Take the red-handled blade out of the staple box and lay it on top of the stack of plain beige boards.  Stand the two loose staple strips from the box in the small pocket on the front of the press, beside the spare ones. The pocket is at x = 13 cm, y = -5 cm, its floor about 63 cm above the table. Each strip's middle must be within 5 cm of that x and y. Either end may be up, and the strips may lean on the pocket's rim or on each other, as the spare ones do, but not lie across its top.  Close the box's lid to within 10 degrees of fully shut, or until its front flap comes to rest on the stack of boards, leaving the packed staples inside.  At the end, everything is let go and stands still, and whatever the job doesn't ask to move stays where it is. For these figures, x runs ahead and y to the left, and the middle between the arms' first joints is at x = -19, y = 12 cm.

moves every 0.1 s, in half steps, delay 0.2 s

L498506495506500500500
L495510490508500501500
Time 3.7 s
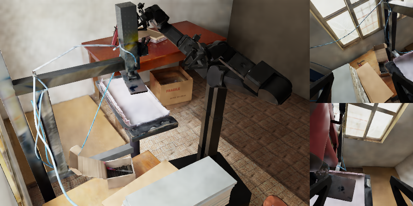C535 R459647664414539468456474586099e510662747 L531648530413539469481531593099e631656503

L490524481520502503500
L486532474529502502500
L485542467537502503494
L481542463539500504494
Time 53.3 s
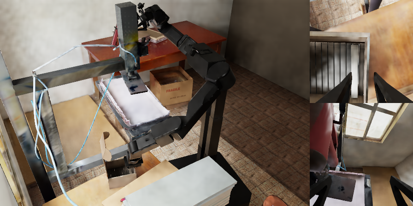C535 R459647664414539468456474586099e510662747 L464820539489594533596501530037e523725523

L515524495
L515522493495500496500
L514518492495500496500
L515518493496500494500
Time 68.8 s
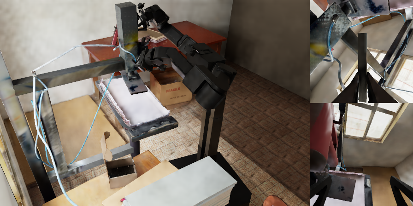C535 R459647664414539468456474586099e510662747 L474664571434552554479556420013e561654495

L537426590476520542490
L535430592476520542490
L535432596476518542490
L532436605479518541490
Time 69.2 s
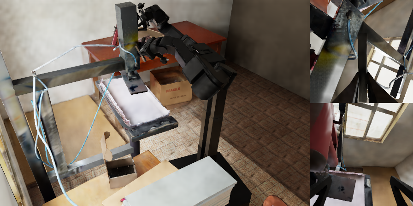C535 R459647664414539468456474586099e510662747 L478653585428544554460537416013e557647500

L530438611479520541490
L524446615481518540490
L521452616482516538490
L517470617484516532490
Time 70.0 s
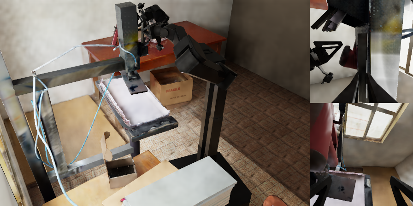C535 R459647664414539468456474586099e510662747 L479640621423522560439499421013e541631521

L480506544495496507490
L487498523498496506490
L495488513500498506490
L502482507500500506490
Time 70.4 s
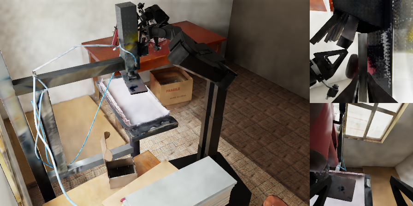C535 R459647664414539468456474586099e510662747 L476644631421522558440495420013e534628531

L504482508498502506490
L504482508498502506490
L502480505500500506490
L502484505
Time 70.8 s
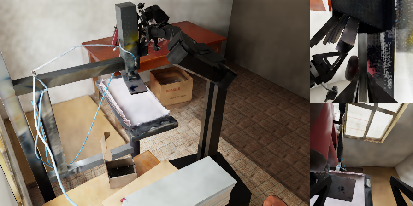C535 R459647664414539468456474586099e510662747 L476645631421521557440495420013e533628532

L504488506
L502492505
L501496503
hold
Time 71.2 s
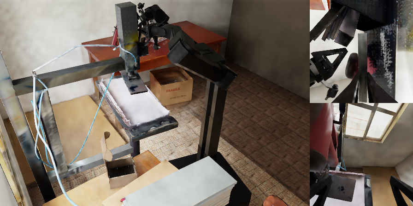C535 R459647664414539468456474586099e510662747 L476643632421520557441494420013e533627532

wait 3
L502508494501506503490
L502516490504510506490
L499532478505510504490
L501546468506510502490
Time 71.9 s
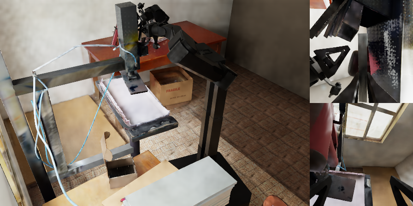C535 R459647664414539468456474586099e510662747 L476641633422517560438492422013e533628532

L508546473503512503490
L514546480504514501490
L511546483504512500490
L508546484504510500490
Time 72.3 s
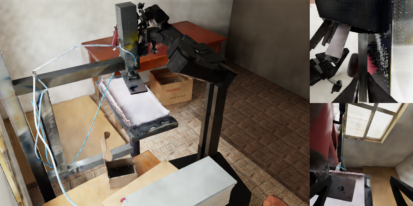C535 R459647664414539468456474586099e510662747 L476646630426510567433492427013e532634526

L506546489503508499490
L505542491503508499490
L505538493503508499490
L503536491501506496490
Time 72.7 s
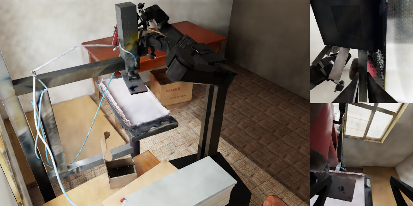C535 R459647664414539468456474586099e510662747 L476651629430506572428493431013e530640522

L505528491
L506526496501504498490
L507526498
L506528496501504496490
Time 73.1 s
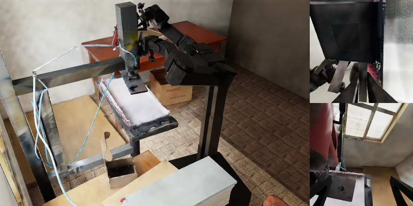C535 R459647664414539468456474586099e510662747 L475655628433505574426493433013e529644520

L508526496501506496490
L508526496501506496490
L503522492501502496514
L505516493501500498510
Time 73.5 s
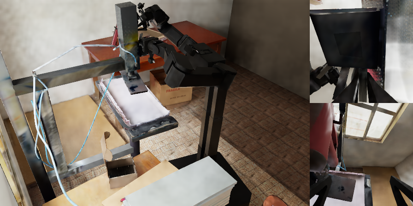C535 R459647664414539468456474586099e510662747 L475657629435504576424494435013e528646520

L507510494501500498509
L508512495
L508514496
L508514496
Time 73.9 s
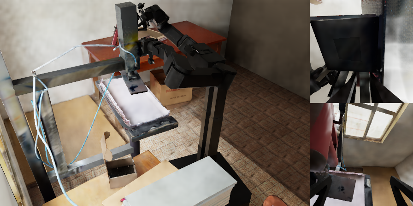C535 R459647664414539468456474586099e510662747 L475658629435504576424494435022e527647520

L506510496
L504506495
hold
hold
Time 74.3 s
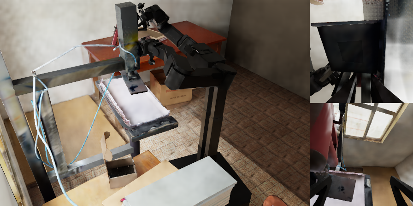C535 R459647664414539468456474586099e510662747 L476659628435504576424495435022e528647519

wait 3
L509498488
L520494475498502499500
L533486461500504496500
L541476458500504494500
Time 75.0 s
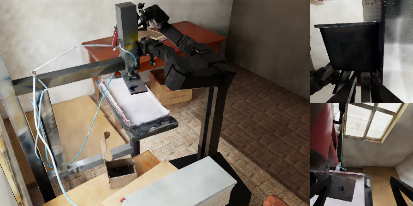C535 R459647664414539468456474586099e510662747 L477660627435505576424495436022e529648517

L539476446500504487500
L535484434499504478500
L504502419501494475500
L481516418500488472500
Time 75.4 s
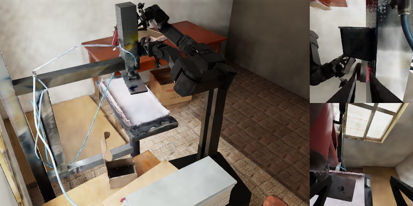C535 R459647664414539468456474586099e510662747 L484660617440514578421504439022e539650508

L462534424500488466496
L441542417502482465500
L425552409503478463492
L423556408500480464495
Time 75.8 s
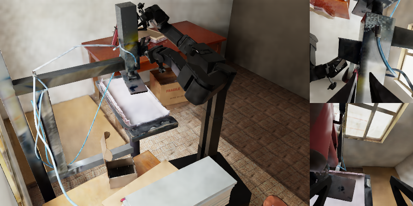C535 R459647664414539468456474586099e510662747 L483667603442530576426520435019e550654500

L414564404500480466494
L409570399500476466500
L407578393499474468500
L410578397498476471500
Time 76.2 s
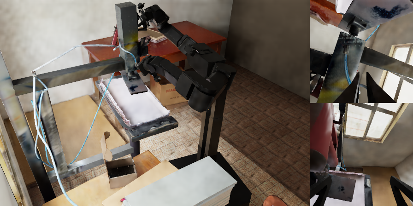C535 R459647664414539468456474586099e510662747 L472681588445546569440535428010e551659497

L413582396494476475500
L413584396493478478500
L418586399490480479492
L416590403488478481492
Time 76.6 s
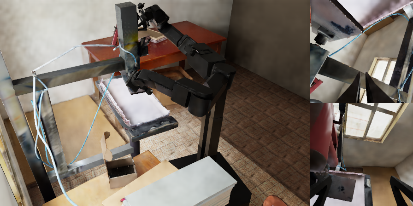C535 R459647664414539468456474586099e510662747 L458699569447560560458543420009e548664497

L420592409485480482500
L423592408485480484500
L426596407481478487500
L428596405479480488500
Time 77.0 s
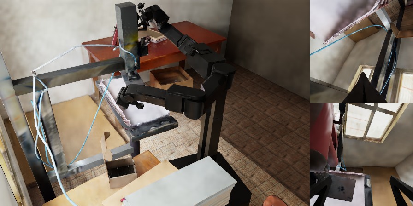C535 R459647664414539468456474586099e510662747 L446717552451572549473541413000e541669500

L437596411477482487500
L438592413476480489500
L446588421477482487500
L450588426475484487500
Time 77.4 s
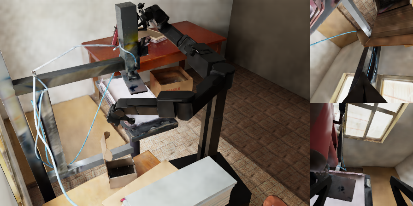C535 R459647664414539468456474586099e510662747 L435737536453582532485529405000e531675505

L459586438477484487500
L466584447477484487500
L470578455481486489500
L470572466484484490500
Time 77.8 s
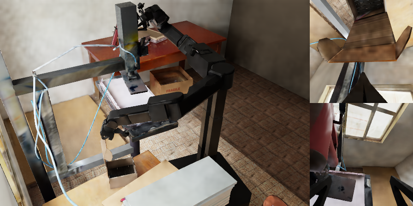C535 R459647664414539468456474586099e510662747 L428755524460590515496515401000e520682515

L471564470487480495500
L473558475487478500500
L487550478499474497500
L495540485509472493500
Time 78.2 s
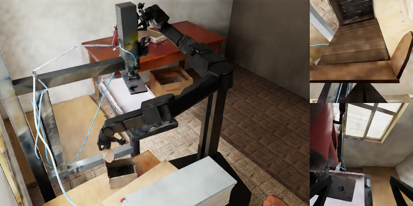C535 R459647664414539468456474586099e510662747 L424770520465594503506506400000e511691525

L506518489521470490500
L514508497527472491500
L518496502531478490500
L522494499533480491500
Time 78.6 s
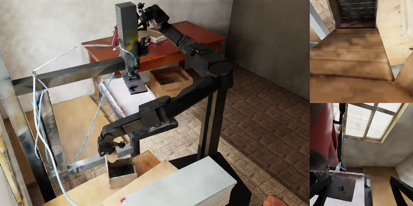C535 R459647664414539468456474586099e510662747 L426778519471596505524512404000e509697530

L526496486531478490500
L529498485531478490500
L526500486532478493500
L529502489532480493500
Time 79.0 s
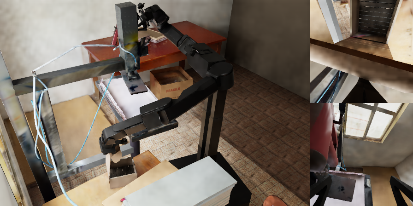C535 R459647664414539468456474586099e510662747 L431778522478594525536531412000e511699527

L532504488532478493500
L531504490534480493500
L532508499536482496500
L529512508536482496500
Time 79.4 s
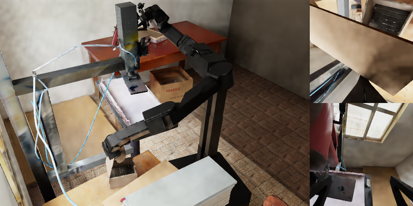C535 R459647664414539468456474586099e510662747 L437779522479588543550548427000e515702522

L532514512537482497500
L530514511537482499500
L531518514535480498500
L531522514533478497500
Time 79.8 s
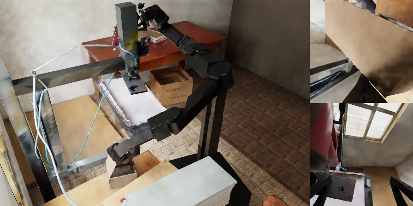C535 R459647664414539468456474586099e510662747 L444781523475575561560562449000e521707516

L534526519531478497500
L535532521532476495500
L537536522528474493500
L535542521522470491500
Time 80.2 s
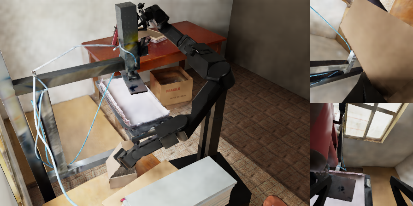C535 R459647664414539468456474586099e510662747 L451787525466561572569568475000e530714510

L535544519517470489500
L534546519510472489500
L529542519503474486500
L525536518499476485500
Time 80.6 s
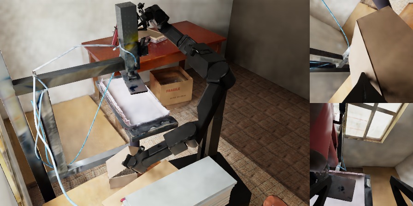C535 R459647664414539468456474586099e510662747 L458798528454555570577564500000e540722506

L515520516498478489500
L512512513495480490500
L505500510497490497500
L497492508
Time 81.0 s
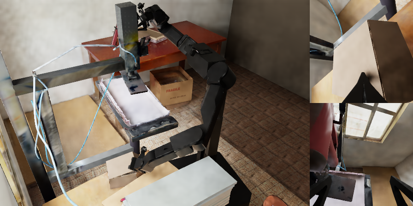C535 R459647664414539468456474586099e510662747 L464807530449563559583554513000e547727504

L491490501
L492492499
L492492499
L492492499
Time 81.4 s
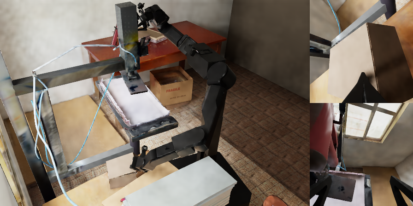C535 R459647664414539468456474586099e510662747 L465807531449564557584553514000e549727504

L494494500
L496496500
L496496499
L497498501
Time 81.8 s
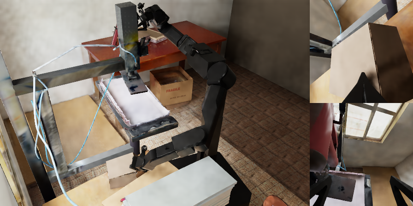C535 R459647664414539468456474586099e510662747 L465807531448564557583554515000e550727504

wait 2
L498504499498500499500
L498510499496500499500
L501516498492500497500
L503520499492500497500
L503516503495502496500
L502520505495504496500
L502524505492504497500
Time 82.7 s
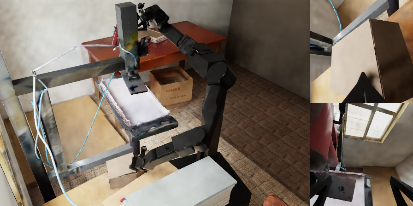C535 R459647664414539468456474586099e510662747 L464807530448565555583554514000e549727504

L502520501495500496500
L503516497
L502512494
L504512495
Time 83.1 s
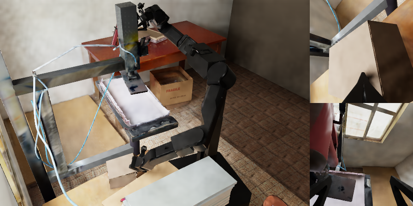C535 R459647664414539468456474586099e510662747 L464809532449567554583554512000e549728504

L504512495
L504512495
L502510494
L501508496
L503504499
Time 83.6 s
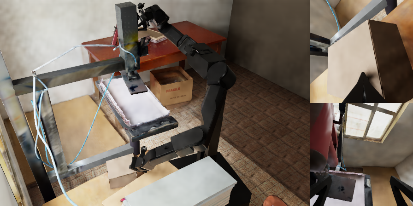C535 R459647664414539468456474586099e510662747 L464809531449567554584554512000e548728504

hold
hold
hold
L500488500497502501514
L501476498497504503506
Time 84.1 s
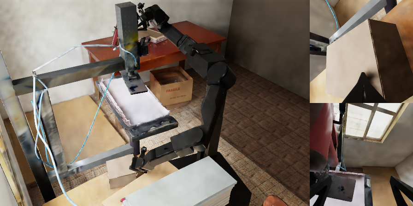C535 R459647664414539468456474586099e510662747 L464810531449568553584553512000e548728505

L506458500500506504512
L512442491502506505506
L520436482504508506524
L525434484507508505520
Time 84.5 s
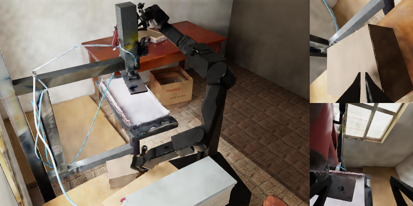C535 R459647664414539468456474586099e510662747 L466808531451569554584553509010e550727503

L521444490507506505520
L516452497507506505511
L508470503505504504506
L499476504
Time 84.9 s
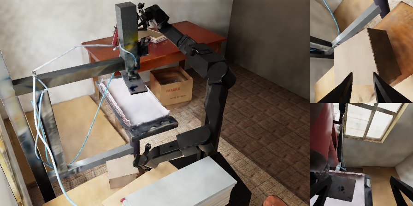C535 R459647664414539468456474586099e510662747 L471799527453567557584553508037e555721498

L496484505
L497484503
L497484503
L497484503
L497488501
